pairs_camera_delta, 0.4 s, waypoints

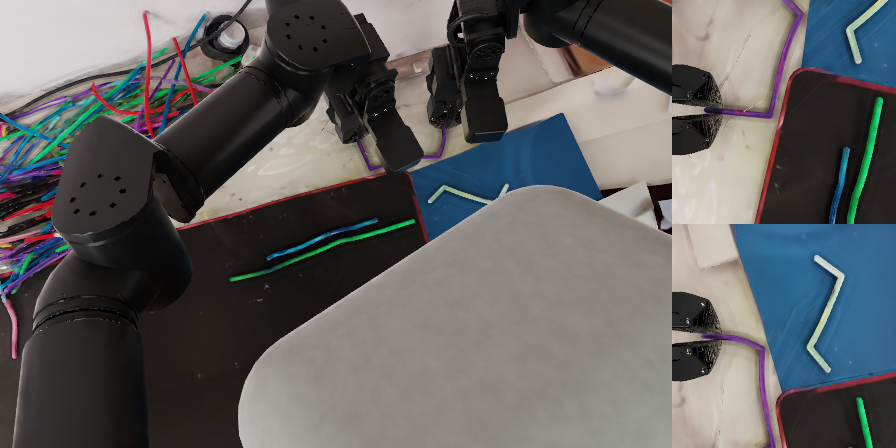R 171 -159 900, 2 32 95, -100 9 -1, 5. L 33 -140 900, 2 22 98, -89 45 -8, 4. Camera 868, 0 -16 -99

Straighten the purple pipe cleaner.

R: position x=-10 y=+15 z=-33 rotation rx=-0.2 ry=+1.8 rz=+12.0 grip=-5 | L: position x=-30 y=+25 z=-34 rotation rx=-0.1 ry=-2.2 rz=-14.1 grip=-4
